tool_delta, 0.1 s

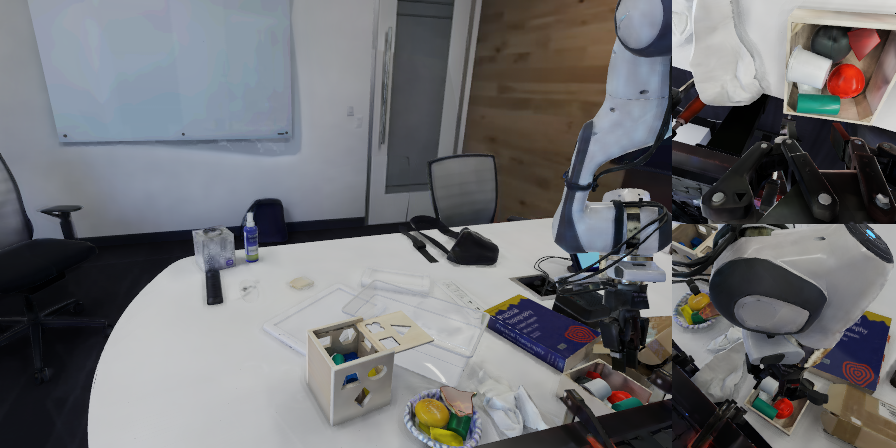R 591 518 628, -1 92 -38, 89 18 42, 40. Camera 661, 1 35 94, 100 -3 0

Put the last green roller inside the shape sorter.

R502520502498500501499
